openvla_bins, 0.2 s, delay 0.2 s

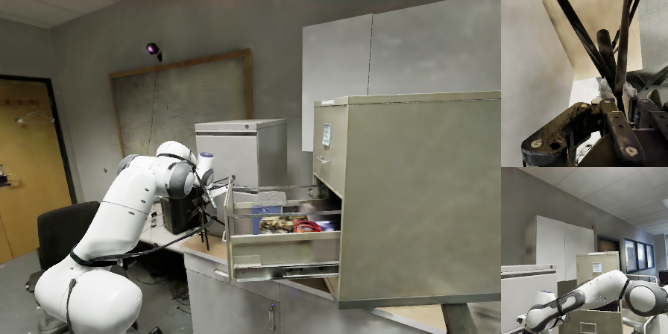R -262 229 1327, -16 83 53, -71 27 -64, 17. Camera 739, -4 -97 -22

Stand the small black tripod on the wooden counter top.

128 131 129 128 128 128 0
